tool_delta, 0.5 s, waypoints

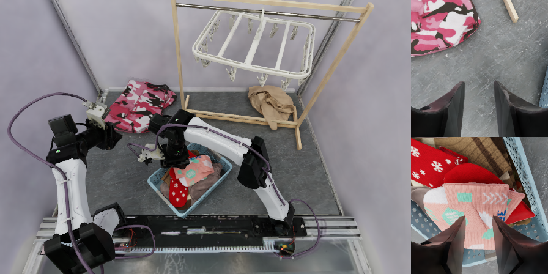R -80 745 395, -21 97 -9, -30 2 95, 31. L -316 654 467, 38 43 82, 91 -1 -42, 32. Camera 891, 2 82 57, 100 -2 0

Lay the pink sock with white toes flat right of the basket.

R496499525500500502499 L500500500500500500499
